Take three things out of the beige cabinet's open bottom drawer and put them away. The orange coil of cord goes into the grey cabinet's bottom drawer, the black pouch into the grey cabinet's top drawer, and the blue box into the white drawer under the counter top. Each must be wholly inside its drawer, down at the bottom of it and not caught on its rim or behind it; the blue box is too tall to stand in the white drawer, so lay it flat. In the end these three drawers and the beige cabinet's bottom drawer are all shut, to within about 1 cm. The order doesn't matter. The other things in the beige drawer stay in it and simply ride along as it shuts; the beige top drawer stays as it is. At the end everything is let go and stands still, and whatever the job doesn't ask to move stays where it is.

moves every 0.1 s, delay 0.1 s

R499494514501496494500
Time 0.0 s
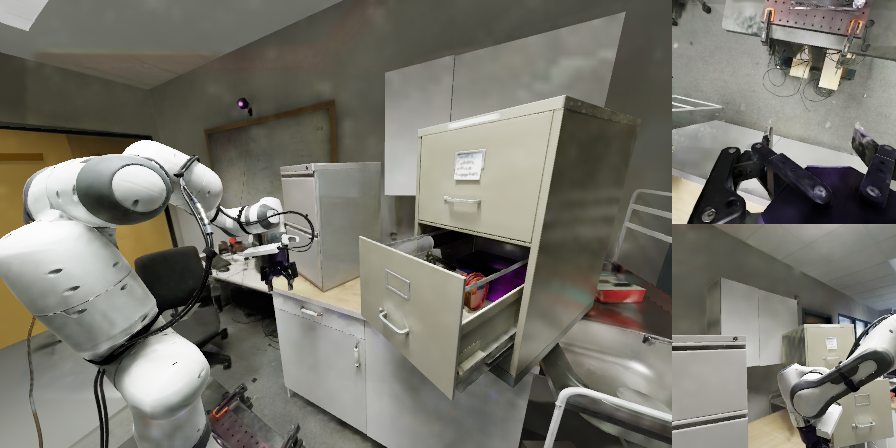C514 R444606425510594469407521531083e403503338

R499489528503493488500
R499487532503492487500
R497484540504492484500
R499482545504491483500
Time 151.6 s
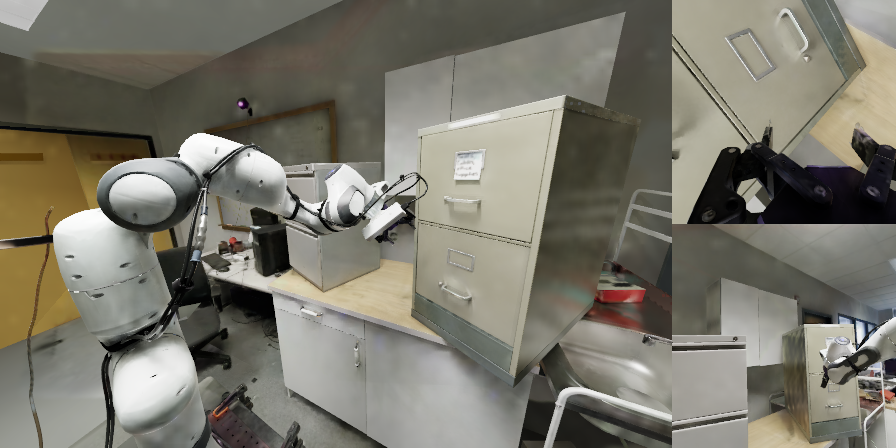C514 R558558430569566530428564525083e422504343

R489505499
R489505499
R490504499
R493502498
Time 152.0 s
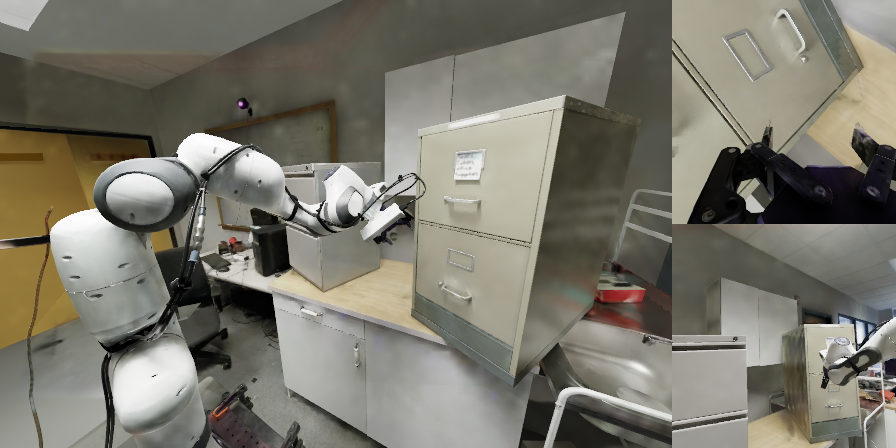C514 R556559430569566530427565523083e421504343

R497501498
hold
hold
R502500501
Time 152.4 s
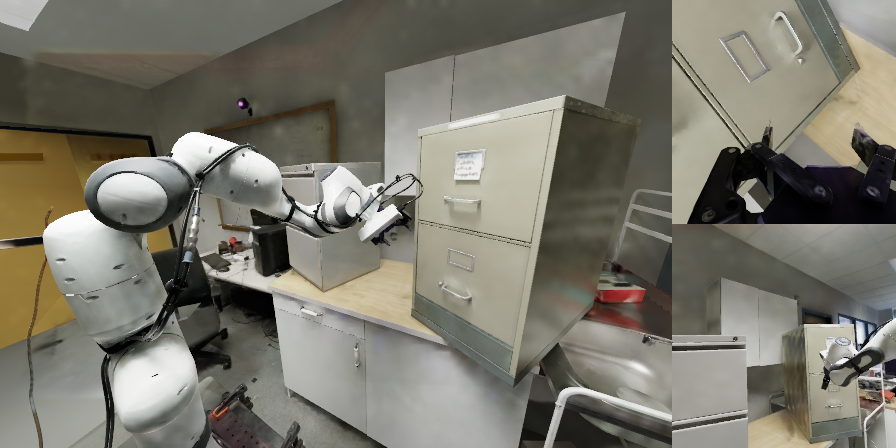C514 R555559430569567530427565523083e420504342

R502500502
R502500502
R502500502
R502500501
R502500501
R502500501
R502500501
R502500501
R502500501
R502500501
R502500501
R502499501
R502499501
R502499501
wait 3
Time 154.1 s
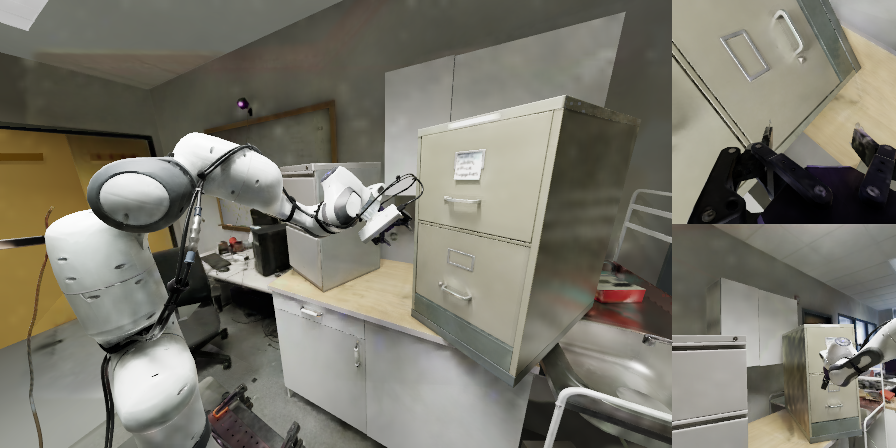C514 R555559430569566530427565523083e420504342

hold
hold
hold
hold
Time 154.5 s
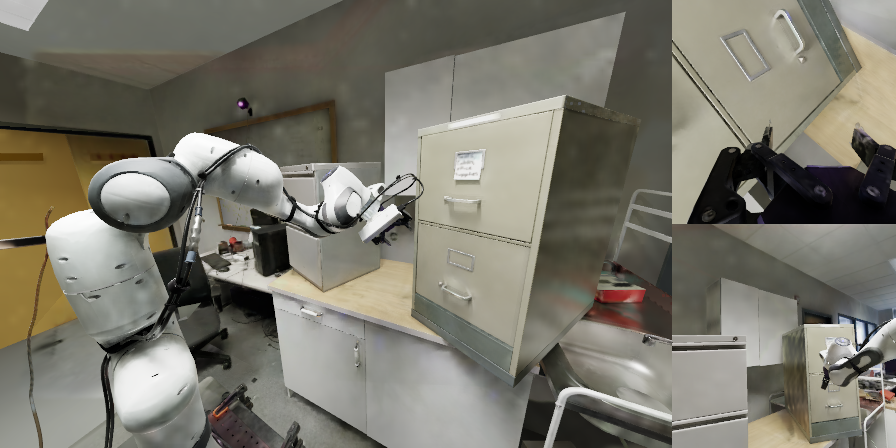C514 R555559430569566530427565523083e420504342

hold
hold
hold
hold
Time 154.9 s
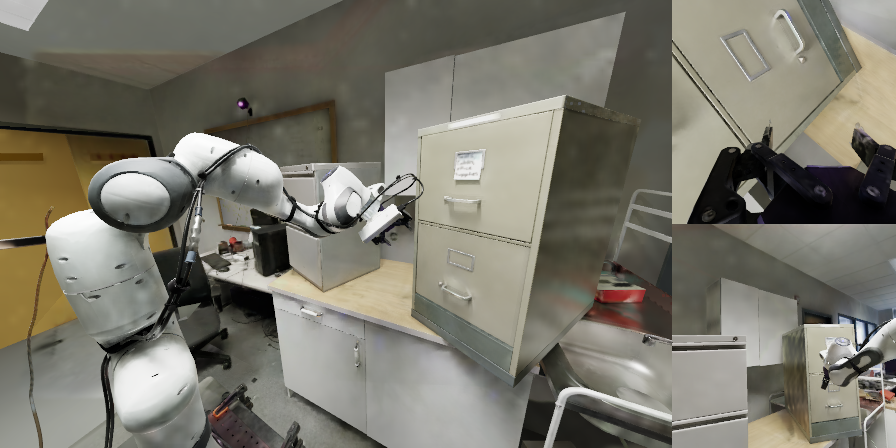C514 R555559430569566530427565523083e420504342

hold
hold
hold
hold
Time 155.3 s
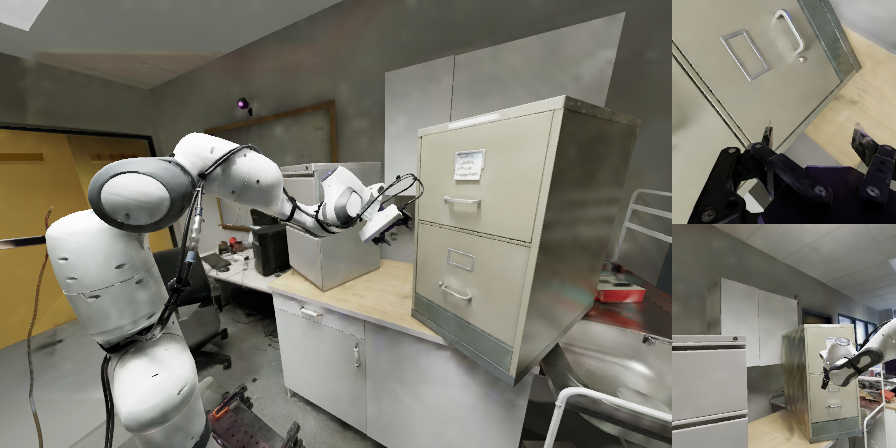C514 R555559430569566530427565523083e420504342

done
